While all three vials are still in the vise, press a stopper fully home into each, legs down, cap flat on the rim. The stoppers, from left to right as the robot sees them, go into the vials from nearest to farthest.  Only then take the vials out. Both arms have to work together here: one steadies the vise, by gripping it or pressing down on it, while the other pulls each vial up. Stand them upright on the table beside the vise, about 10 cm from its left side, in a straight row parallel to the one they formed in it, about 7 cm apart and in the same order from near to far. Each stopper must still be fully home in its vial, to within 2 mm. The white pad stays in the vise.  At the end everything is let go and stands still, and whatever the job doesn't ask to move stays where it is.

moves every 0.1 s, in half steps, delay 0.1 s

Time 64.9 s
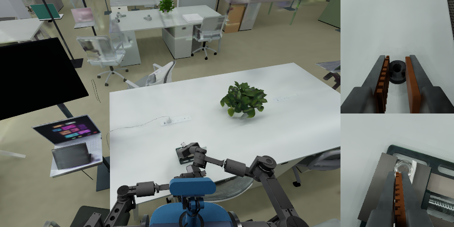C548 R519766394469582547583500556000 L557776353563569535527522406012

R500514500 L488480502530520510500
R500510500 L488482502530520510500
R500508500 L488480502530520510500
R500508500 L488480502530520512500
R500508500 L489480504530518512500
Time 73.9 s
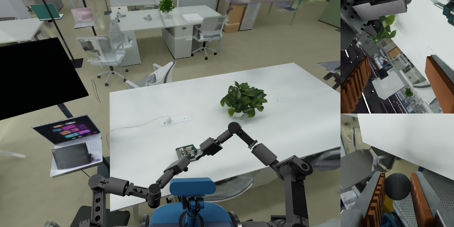C548 R540733361429564471563576515018 L524717360558535574445583504043

hold
hold
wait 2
R498504501502500499500
R498518507504502494500
R499536515508502488500
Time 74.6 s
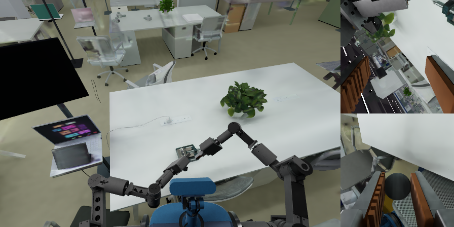C548 R540734362430566472564575516018 L524717360557535574444583504043

R500552522511504483500
R500564528515504477500
R500572534518502476500
R499574541522502474500
R497572546527502475500
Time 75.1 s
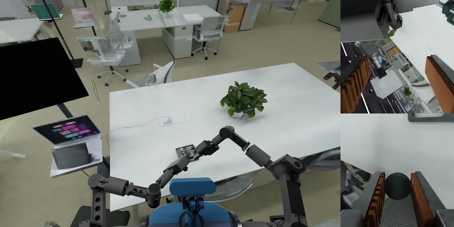C548 R540751371445582485579557524018 L524717360557535574444583504043

R492566550531500475500
R489558554534500476500
R482546554534498478500
R474536553535494480500
R464524551537492484500
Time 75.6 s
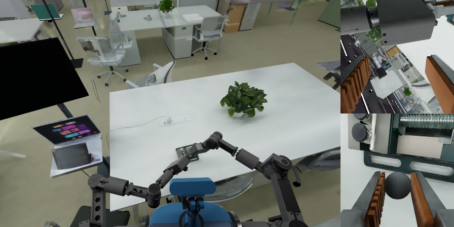C548 R536765386464592513588529538018 L524717360557535574444583504043

R458512546536492488500
R456502541535492491500
R451494534534490493500
R450490526530490495500
R453486518525490497500
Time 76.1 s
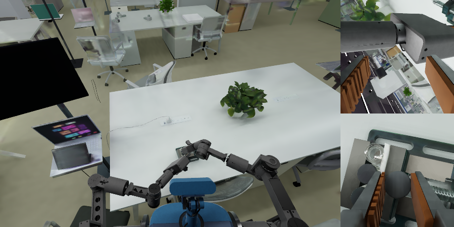C548 R526766396470588537586509550018 L524717360557535574444583504043

R458486514521490498500
R469488510515494501500
R482494503509498501500
R492498501
hold
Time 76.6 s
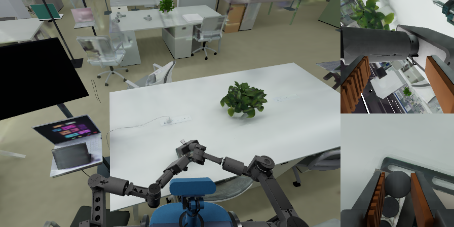C548 R519763399468582548584500555018 L524717360557535574444583504043

hold
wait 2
R502508499
R504518499
R502522499
R502522499
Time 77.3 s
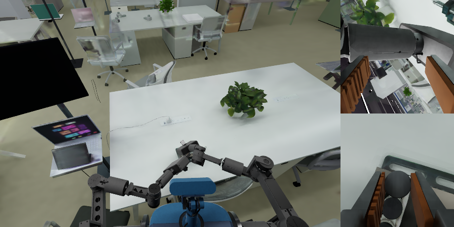C548 R518765399468582548583500555018 L524717360557535574444583504043

R502516499
R500512500
R500510500
R500508500
R500504500
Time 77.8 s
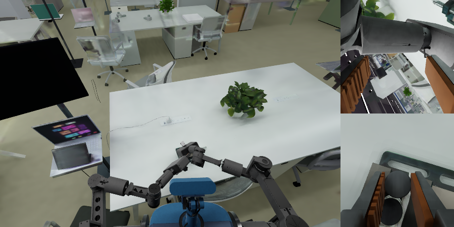C548 R519769399468582548583500555018 L524717360557535574444583504043

hold
R500500500500500500514
R500500500500500500510
hold
hold
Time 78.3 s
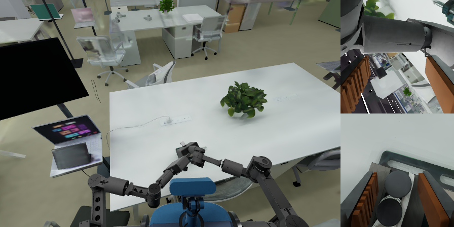C548 R519769399468582548583500555028 L524717360557535574444583504043

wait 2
R499490503
R500478504
R497472503
R497472503
R498484501500498500472
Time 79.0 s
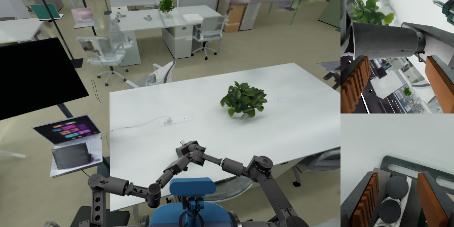C548 R518765399468582548584501555028 L524717360557535574444583504043

R500496500500498500472
hold
hold
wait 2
R500510500
R500520500
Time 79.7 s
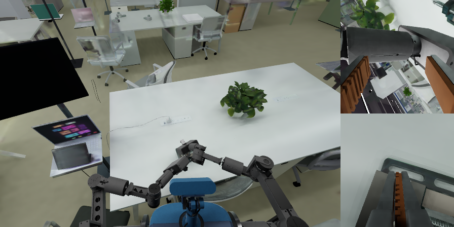C548 R518764399468582548583501556000 L524717360557535574444583504043

R500520500
R498514501
R500510500
R499508498
R499508498
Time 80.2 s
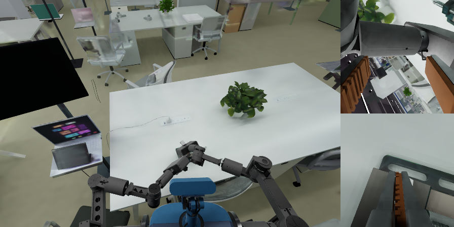C548 R518768399468582548583500556000 L524717360557535574444583504043

R500508500
R500504500
hold
R500486500
R500472500
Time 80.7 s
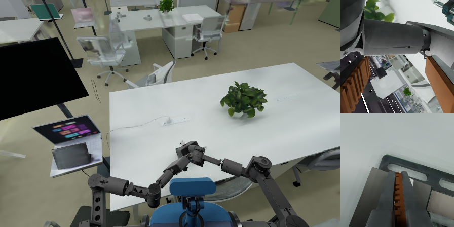C548 R518768399468582547583501556000 L524717360557535574444583504043

R500454500
R500444500
R500466500
R500492500
hold
